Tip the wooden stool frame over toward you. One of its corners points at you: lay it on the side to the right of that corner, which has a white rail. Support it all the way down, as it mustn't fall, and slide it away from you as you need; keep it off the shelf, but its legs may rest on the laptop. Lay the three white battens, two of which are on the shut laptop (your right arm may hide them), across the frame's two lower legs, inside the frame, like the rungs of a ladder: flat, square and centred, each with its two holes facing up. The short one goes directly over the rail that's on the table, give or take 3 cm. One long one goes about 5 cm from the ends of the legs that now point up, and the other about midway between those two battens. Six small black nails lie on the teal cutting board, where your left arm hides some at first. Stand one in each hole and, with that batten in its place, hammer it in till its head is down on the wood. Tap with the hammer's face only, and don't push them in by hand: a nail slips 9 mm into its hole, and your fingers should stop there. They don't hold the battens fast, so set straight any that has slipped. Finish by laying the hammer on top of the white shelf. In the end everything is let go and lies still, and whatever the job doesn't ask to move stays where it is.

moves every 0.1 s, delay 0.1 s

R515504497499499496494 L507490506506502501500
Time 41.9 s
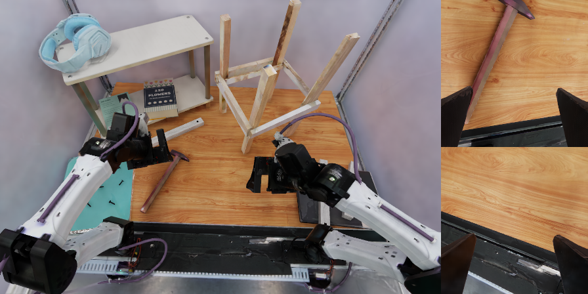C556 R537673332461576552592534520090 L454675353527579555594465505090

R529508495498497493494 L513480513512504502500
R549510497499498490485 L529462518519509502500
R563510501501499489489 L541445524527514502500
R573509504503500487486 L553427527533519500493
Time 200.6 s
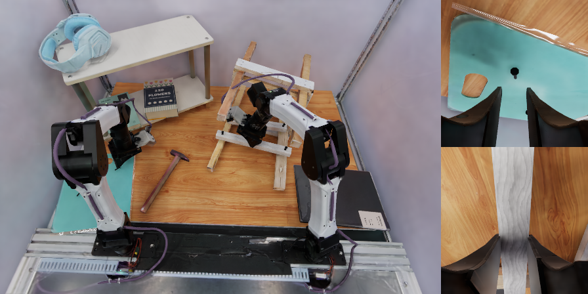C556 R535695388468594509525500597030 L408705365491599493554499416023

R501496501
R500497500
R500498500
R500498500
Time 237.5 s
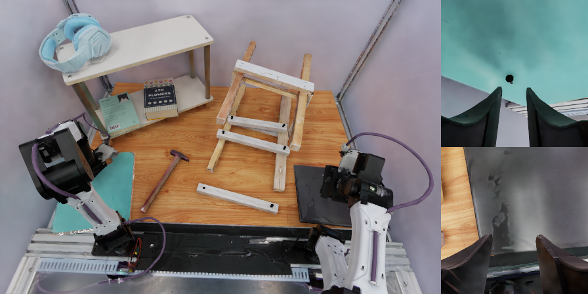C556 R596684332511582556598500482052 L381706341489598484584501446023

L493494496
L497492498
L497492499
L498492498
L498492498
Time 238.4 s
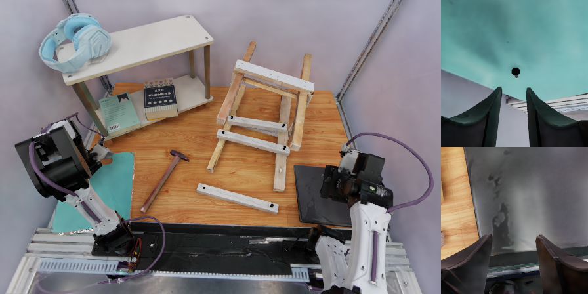C556 R596684332511582556598500482052 L379705340490598481585499448023

hold
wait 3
L499506500501498501500
L498511500501497500500
L498515500501495500500
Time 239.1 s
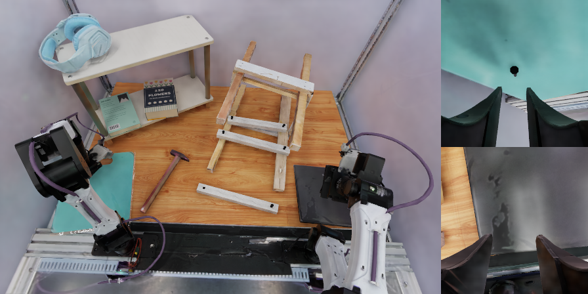C556 R596684332511582556598500482052 L379705339490598481585498448023

L499517499500495500500
L500514499500496500500
L502513499501496500500
L503513497500496500500
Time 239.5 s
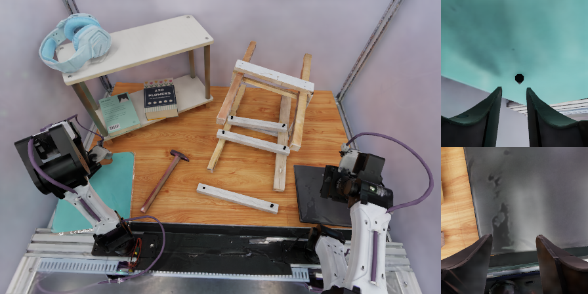C556 R596684332511582556598500482052 L377708340490598481586498449023

L504515497500497500500
L505517495500497500500
L505515495500497500500
L504511496500497500500
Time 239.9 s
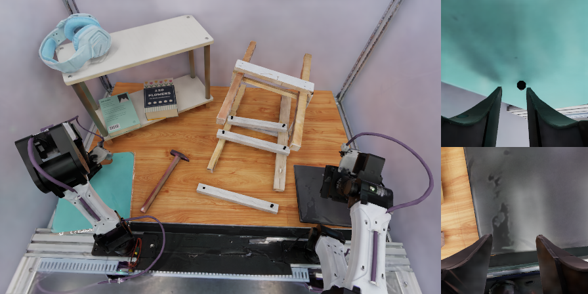C556 R596684332511582556598500482052 L377709340490598481587499450023

L504508497500497500500
L504507496499497500500
L504507496499497499500
L504507496
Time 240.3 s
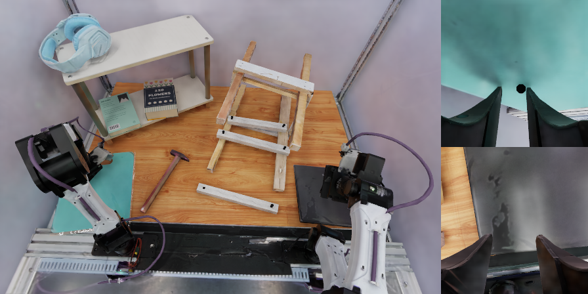C556 R596684332511582556598500482052 L377711340490598481587499450023

L504506496
L504504497
L502502498
L502501499
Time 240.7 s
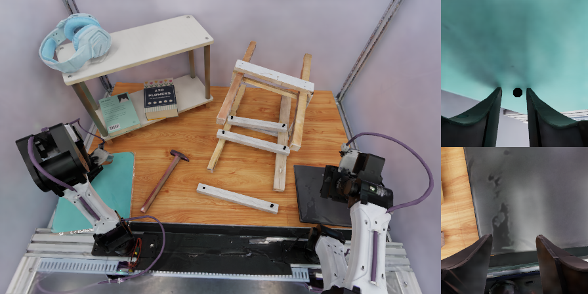C556 R596684332511582556598500482052 L378712339491598480588499452023

L502501499
L502501498
L502501499
L502501499
L502501499
L501501498
L501501499
L501501499
L501501499500500500477
L501501499500500500477
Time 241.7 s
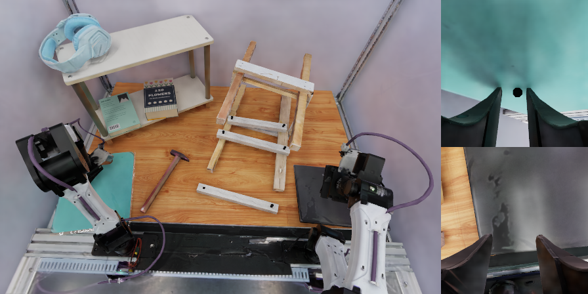C556 R596684332511582556598500482052 L378712339491597480588499452018

L501500500500500500486
L500500502501501500493
L500500502501500500493
L500500502501500500493
L499496503503500501493
L498492505504500502493
L502483500502501501493
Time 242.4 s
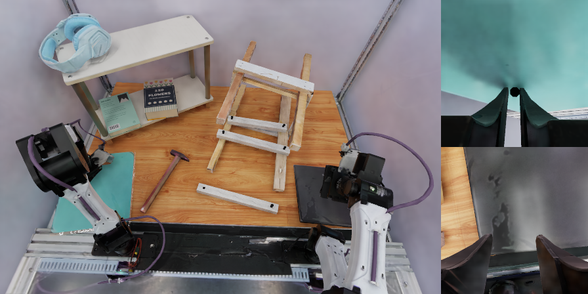C556 R596684332511582556598500482052 L378712338491597479588498452008

L505475495499501499493
L515466511508503496493
L525459528517506494493
L544454549528511492493
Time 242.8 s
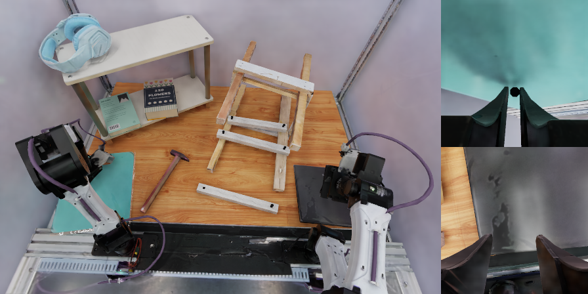C556 R596684332511582556598500482052 L381709337493598479588496452008

L560453563535515490493
L573455563537517487493
L578460557536518484493
L583467544532518480493
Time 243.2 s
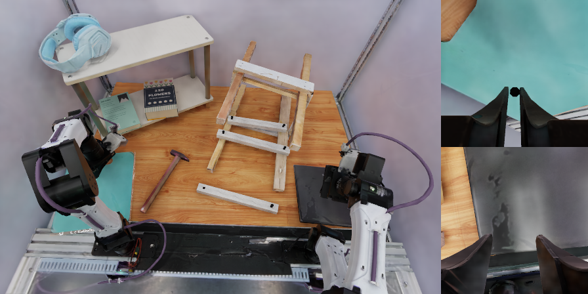C556 R596684332511582556598500482052 L394699350498600505581504441008

L586471538531518477493
L591474530530519474493
L594474526530520472493
L596474519529521470493
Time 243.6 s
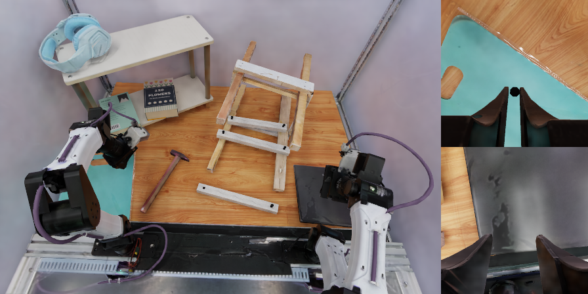C556 R596684332511582556598500482052 L422694358523593529568506427008

L596473516529521468493
L595473507526521466493
L595471501524521465493
L591470492521521464493
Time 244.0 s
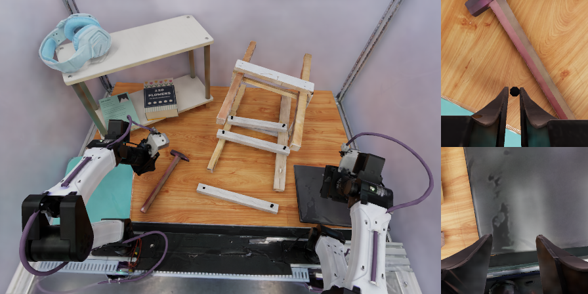C556 R596684332511582556598500482052 L449694356553576537554503416008

L588470485519521463493
L576474479515519466493
L567478477513518470493
L550482481510515478493
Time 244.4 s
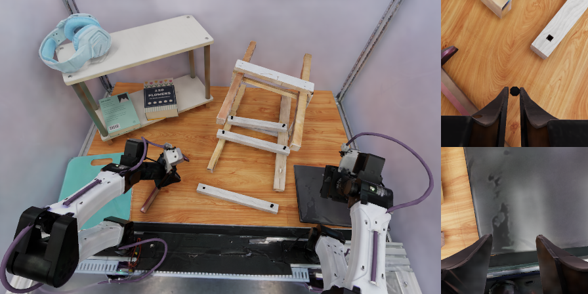C556 R596684332511582556598500482052 L472697346578555530538496407008

L537486486508512485493
L524481497509508489493
L516479504509505491493
L512479507508503493493
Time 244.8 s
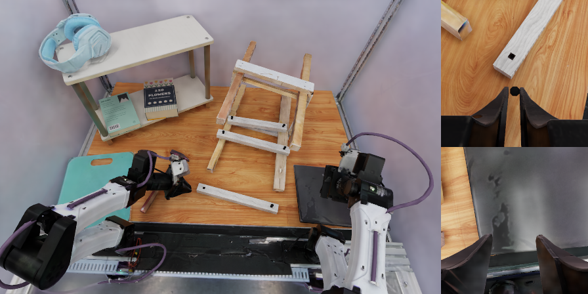C556 R596684332511582556598500482052 L480699339586546522528493404008

L510479507507503494493
L509481506507503495493
L509482506507504495493
L508482506507503495493
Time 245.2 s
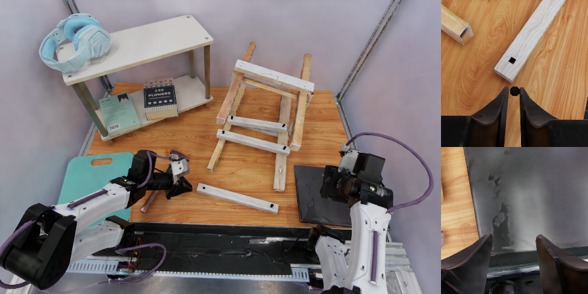C556 R596684332511582556598500482052 L481698339587544523528494404008

L507485505505503496493
L505488505504502497493
L503490504503501499493
L502493504
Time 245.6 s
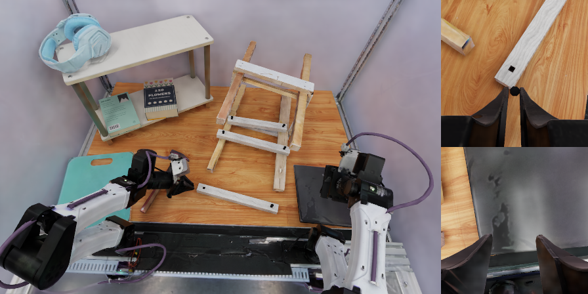C556 R596684332511582556598500482052 L483695340589540522525497403008

L500496503
hold
L498503500
L498503500
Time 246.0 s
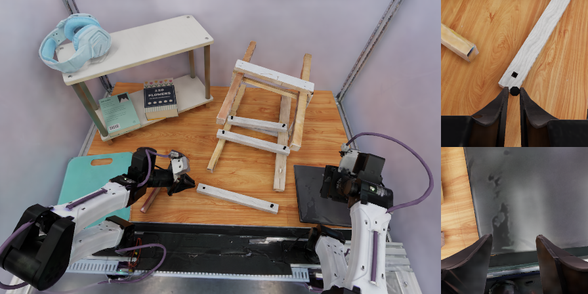C556 R596684332511582556598500482052 L483693341590539522525498403008

L498503500
L498503500
L499502500
hold
hold
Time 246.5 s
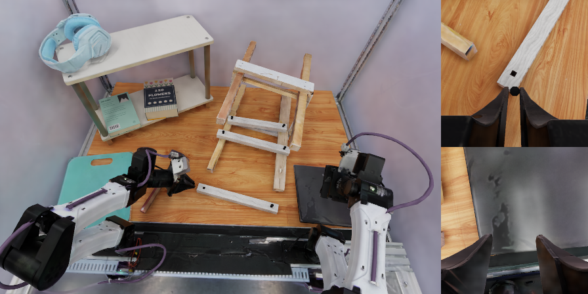C556 R596684332511582556598500482052 L483694341589539522525498403008

hold
hold
L510502505502499500493
L518503508503500499493
L520503509503500499493
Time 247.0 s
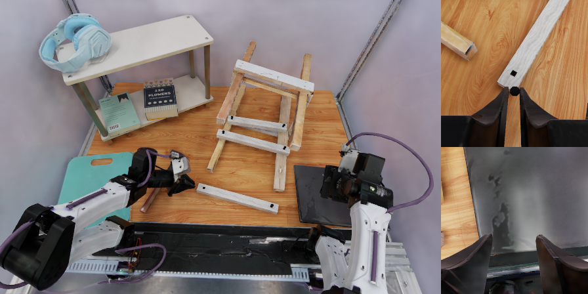C556 R596684332511582556598500482052 L484694340589540521524498403008

L518503512503498498493
L516500513505497497493
L516499513505498497493
L513499510504498497493
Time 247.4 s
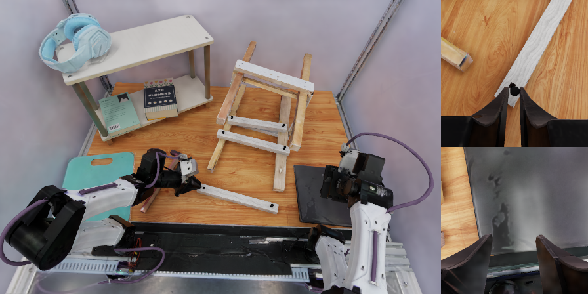C556 R596684332511582556598500482052 L489697342589540521523500403008

L508501508503498498493
L505502507502498498493
L503505505501498498493
L502508503
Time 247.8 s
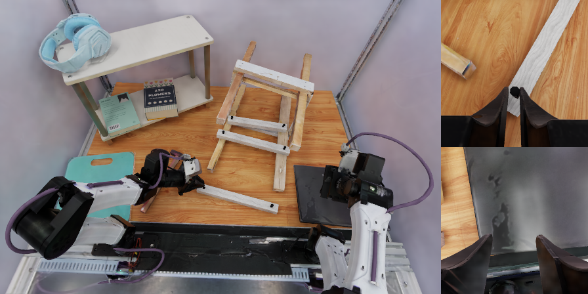C556 R596684332511582556598500482052 L491697344589539522523503403008

L502510501
L501509499
L499509497
L498508495
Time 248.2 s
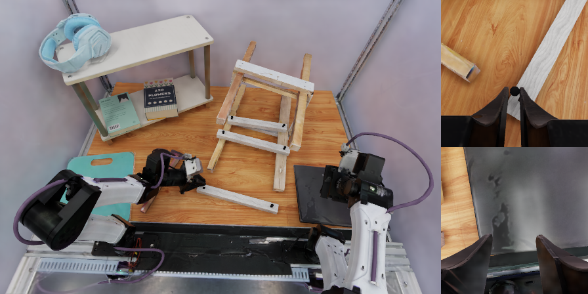C556 R596684332511582556598500482052 L492698345590538523524504403008

L498508494
L497510493497499500493
L497510493497499500493
L498509494497499500493
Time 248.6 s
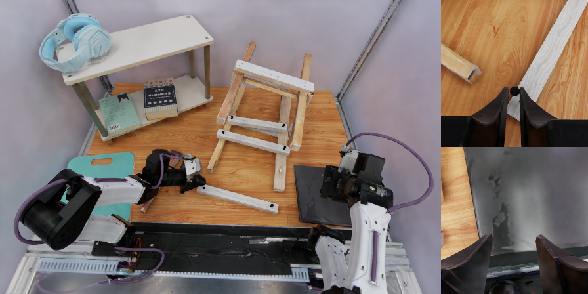C556 R596684332511582556598500482052 L492698345590537524524505403008

L499505497
hold
hold
hold
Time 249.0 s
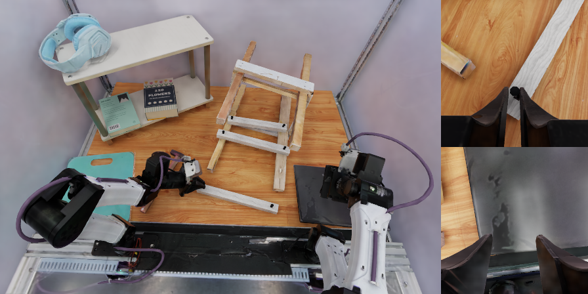C556 R596684332511582556598500482052 L492700344590537524525503403008

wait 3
L499504499499500501493
L499506498498501502493
L499506498498501502493
L499507498497501502493
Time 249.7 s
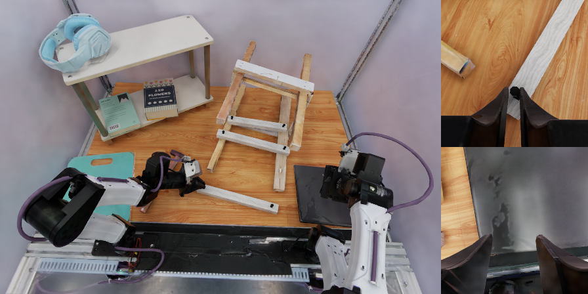C556 R596684332511582556598500482052 L492701344590538524525502403008

L499509498497501502493
L499508498497501502493
L499505498
hold
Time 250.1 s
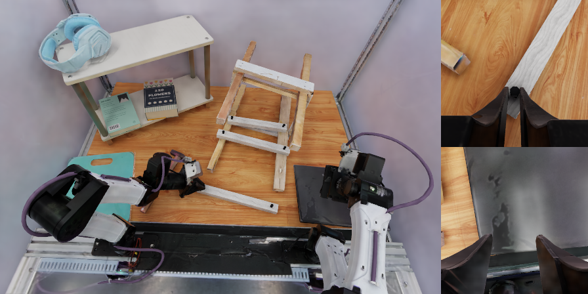C556 R596684332511582556598500482052 L492703343589540522525500403008

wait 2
R491504497501492500500 L499501499499500501516
R481507495503483500500 L499501499499500501516
R472512490505478498500 L493501493495500504514
R466518486506474497500 L488499487491500506500
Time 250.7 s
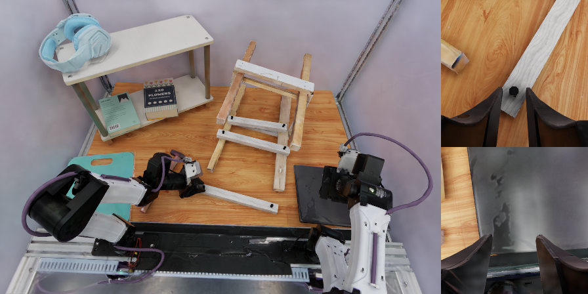C556 R595684332509581557599499485052 L492703343589540522524499403022

R461520488507471496500 L483484498494494504500
R460521490505469495500 L479471511498487502500
R451518499505464496500 L469469532502473501514
R447512508506462496500 L460472545502461500514
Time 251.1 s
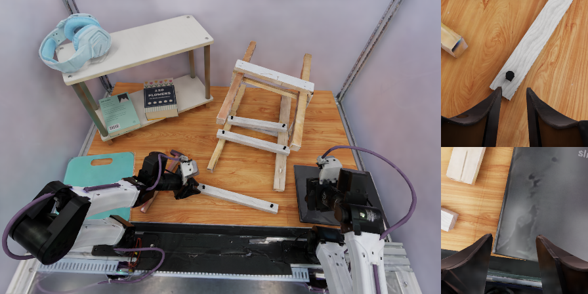C556 R581688329490574566598495520052 L486700342586544526531496405025

R444507516507462496500 L452483547501455501518
R442503522508463496500 L447490545500453501509
R437506521504465495500 L446494540501455500506
R433507518501465494500 L445496536503456498500
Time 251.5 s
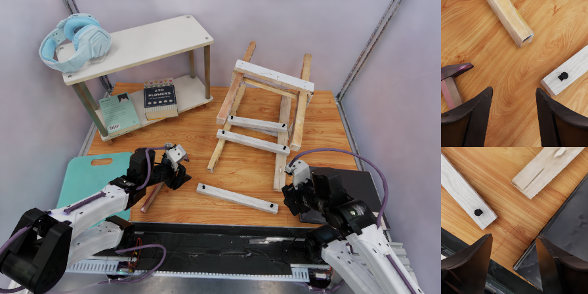C556 R565690330466573560582491557052 L476694353572544554560499420044

R427507512497465492500 L449502528502461498500
R424503510496465491500 L455502524503466499500
R423493512498468494500 L468500517503476500500
R426490512498471497500 L478500512503484500500
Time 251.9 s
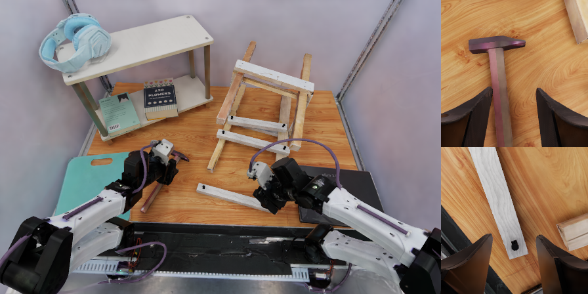C556 R542697331457584532549492587052 L460697360544547577586500450044

R443489510499480499500 L487499508503491500500
R456489508499487500500 L492497507503494499500
R476493503500493501500 L495495506503496499500
R488495500500496501500 L497494506504496498500
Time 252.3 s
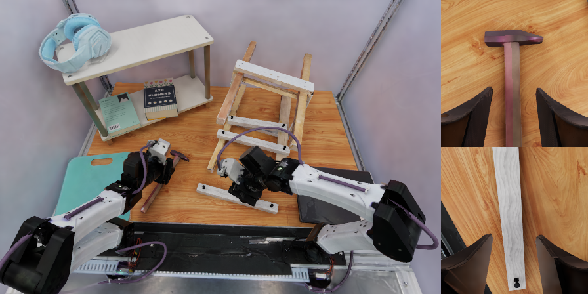C556 R525696335456587521531493595052 L457699361538548579590501456044

R495497498500497501500 L497493506504497498500
R496497498500497501500 L497493506504497498500
R496497498500497501500 L498494505503497498500
R496497498500497501500 L499495504502498499500
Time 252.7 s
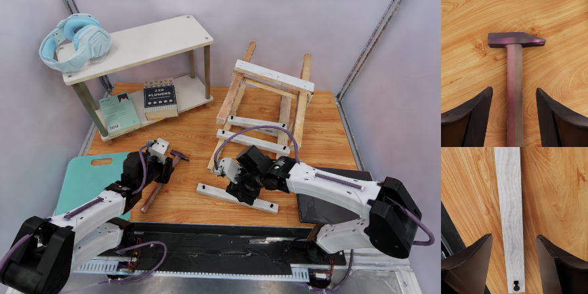C556 R523696335456587521530493595052 L456698362537546581591501458044

R496497499 L499497502
R497497499
hold
hold
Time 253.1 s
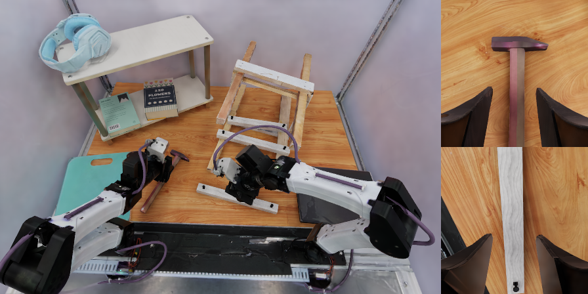C556 R522695335454587520529493596052 L456697363536545582591501459044

hold
R502501499
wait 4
R498511502497500497500
R495521504495500494500
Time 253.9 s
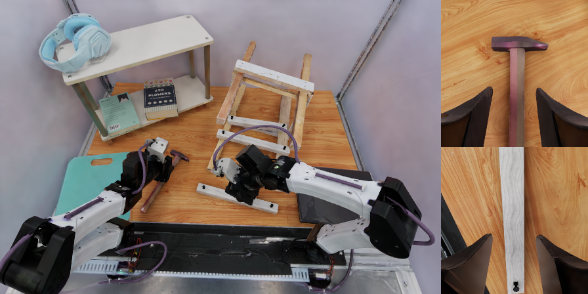C556 R522695334454587520528493596052 L456697363536545582591501459044

R494521504495499494500
R494520504496499494500
R494514505498499497500
R492512505498499498500
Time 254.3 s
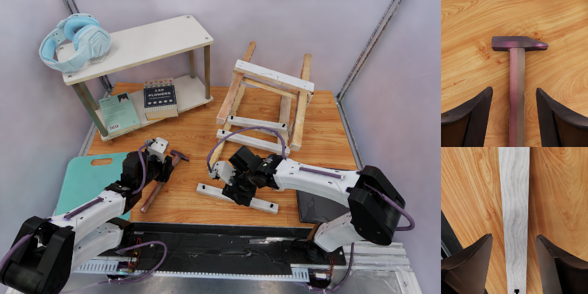C556 R522702335462591513527497596052 L456697363536545582591501459044

R494510504
R494509503499500499500
R493506504500500500500
R492507505500500500500
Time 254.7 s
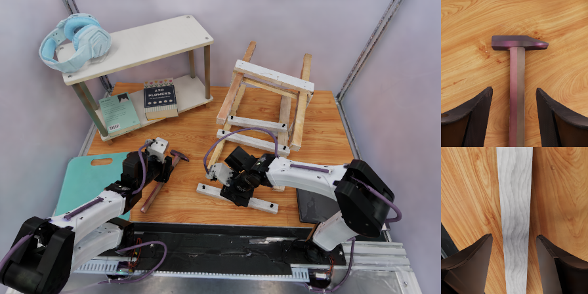C556 R521706335466593510526499596052 L456697363536545582591501459044

R493508504500500499500
R494508504499500499500
R494508503
R495505504
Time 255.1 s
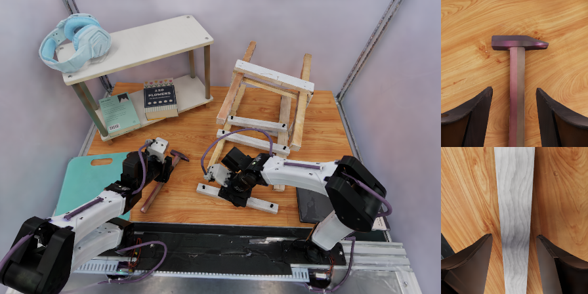C556 R521708335468594508526500597052 L456697363536545582591501459044

R496503503
R496501503
R496501503
R497501502
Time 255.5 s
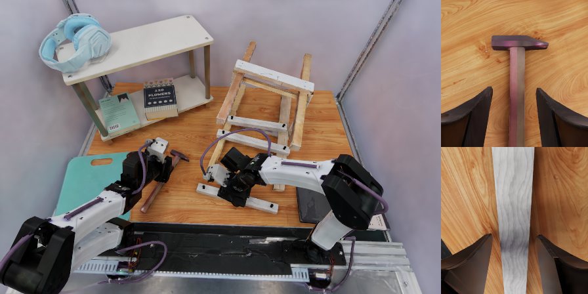C556 R520710335468595508526501597052 L456697363536545582591501459044

R497501502
R497501502
hold
hold
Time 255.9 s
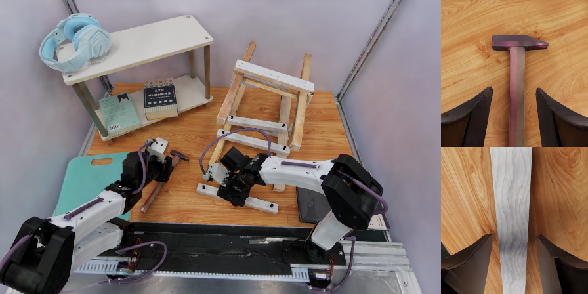C556 R519710336467594509526500597052 L456697363536545582591501459044

hold
hold
hold
hold
R501500499499500499460
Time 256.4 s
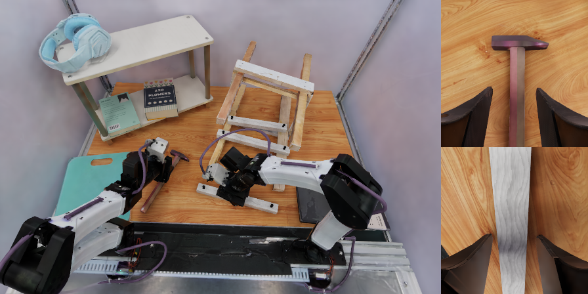C556 R519710336467594509526500597052 L456697363536545582591501459044

R501500499499500499460
R501500499500500499460
R501500499500500499471
R501500499500500499471
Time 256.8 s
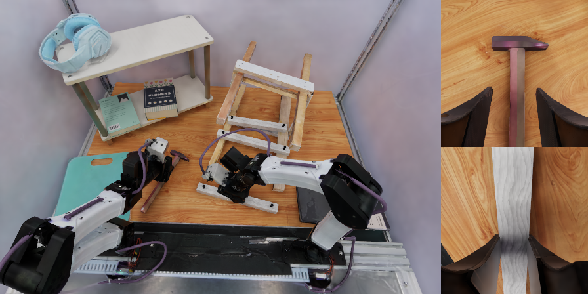C556 R519710336467594509526500597030 L456697363536545582591501459044

R501500499500500499471
R507494495498500496490
R512487491496500494490
R515474491495499493490
R516463493496499494490
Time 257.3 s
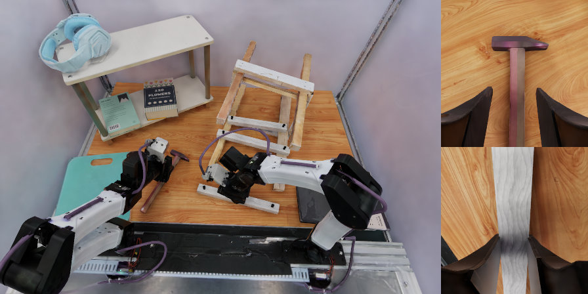C556 R520709335469595506526502597030 L456697363536545582591501459044

R511450509498496498490
R508441524501494503490
R508448547504494506490
R513460562506496506490
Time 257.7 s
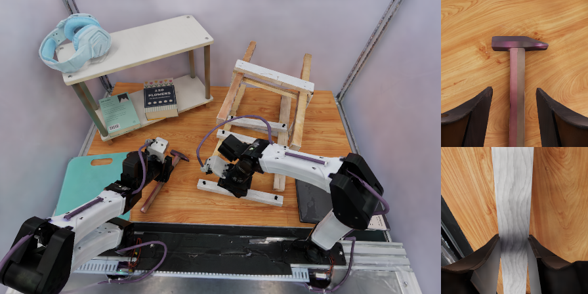C556 R520696339471596504523503597030 L456697363536545582591501459044

R520486561506497503490
R522508555504498500490
R522518536500499499490
R517515525499501499490
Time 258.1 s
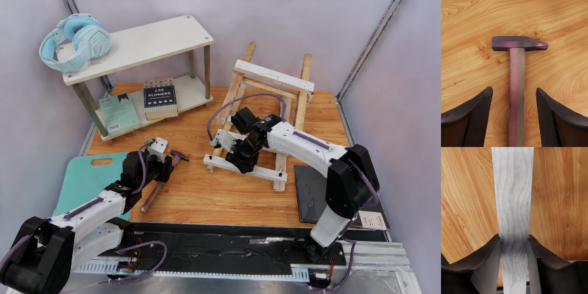C556 R525691356468594510525499597030 L456697363536545582591501459044

R507503517
R500495512503500503490
R497492509504499504490
R496492508503499504490
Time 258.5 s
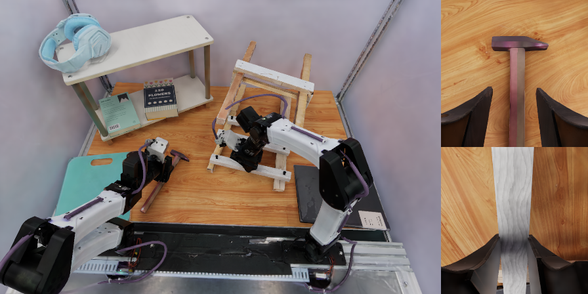C556 R530696361472596507527501596030 L456697363536545582591501459044

R497493508503499504490
R497493507503499504490
R497493506503499503490
R498494504502500502490
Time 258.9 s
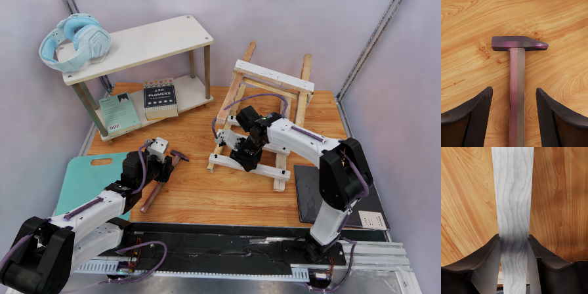C556 R530696361471595507526501597030 L456697363536545582591501459044

R499494504
R500496502
R501497501
R501498500
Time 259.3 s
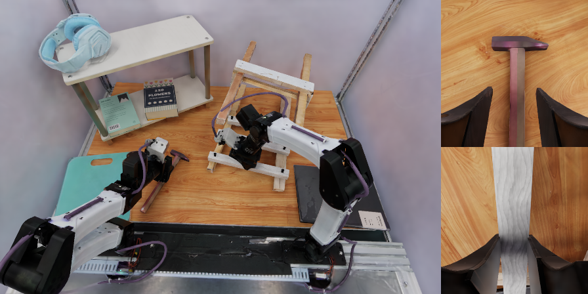C556 R529695362469595508526500597030 L456697363536545582591501459044

hold
hold
hold
hold
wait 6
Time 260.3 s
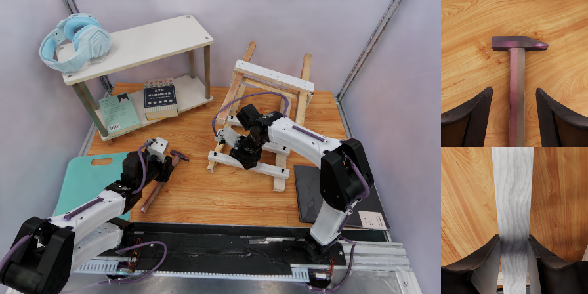C556 R529694363469595509526499597030 L456697363536545582591501459044

hold
R501506503501500500490
R502510506
R502513508502500501490
R502516508
R502516504
R502518501
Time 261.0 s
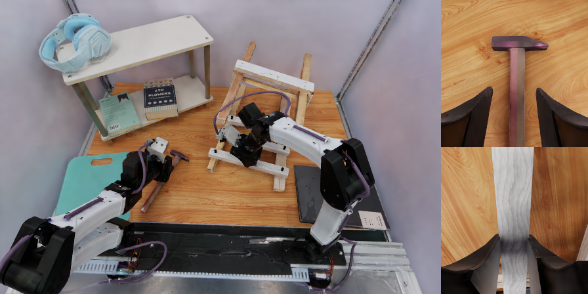C556 R529694365467594512527497596030 L456697363536545582591501459044

R502521499
R502524498
R502525498498499499490
R502523498
